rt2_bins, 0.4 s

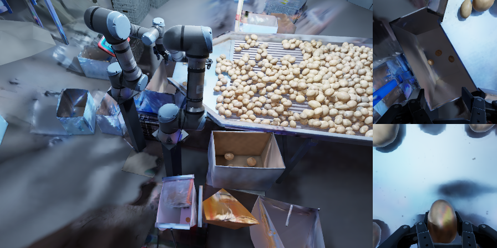R 492 -7 -7, 0 0 -100, -82 -58 0, 49. L 368 240 80, 1 1 -100, 13 -99 0, 71. Camera -490 -894 1203, 41 43 -80, 72 -70 0

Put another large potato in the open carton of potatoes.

0 128 128 142 128 128 128 229 128 128 128 128 128 128 50
